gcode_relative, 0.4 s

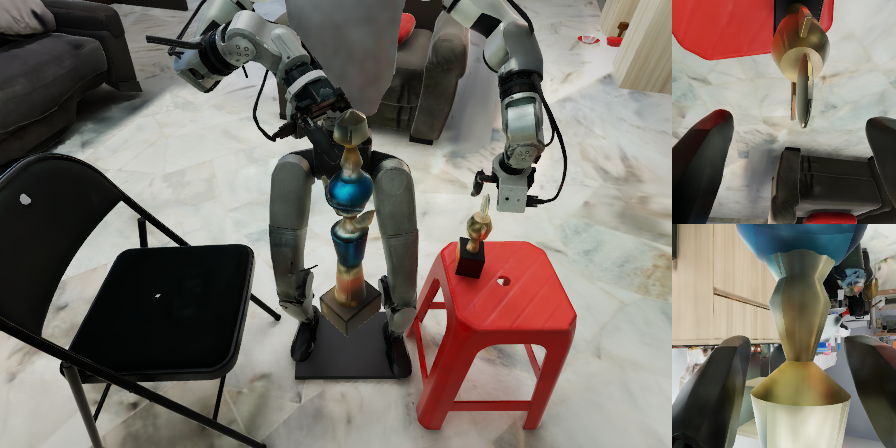R 297 5 480, 65 56 -52, -65 76 1, 49. L 134 314 255, -35 5 -94, -15 -99 0, 72. Camera 803 -11 798, -73 -1 -68, 0 100 -1

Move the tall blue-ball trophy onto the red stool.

T1 G91 G1 X-0.6 Y0.0 Z0.3 A-0.2 B0.0 C-0.2 S6.7
T2 G91 G1 X0.0 Y0.0 Z0.0 A0.0 B0.0 C0.0 S72.1
